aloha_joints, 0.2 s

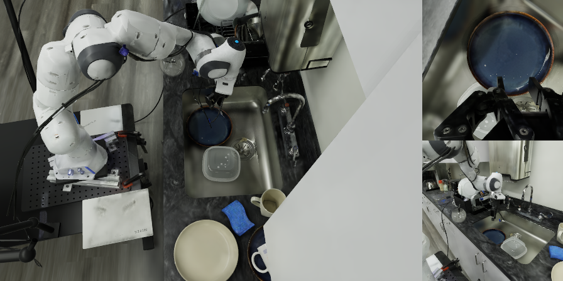R joints 15 26 -5 -108 2 122 72, 566 109 45, -21 -4 -98, 87 44 -21, 39. Camera 394 -605 1152, 10 44 -89, 98 -20 1
[0.267, 0.454, -0.082, -1.882, 0.036, 2.125, 1.256, 0.44]

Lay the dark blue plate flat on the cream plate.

[0.242, 0.773, -0.126, -1.547, 0.144, 2.013, 1.543, 0.44]
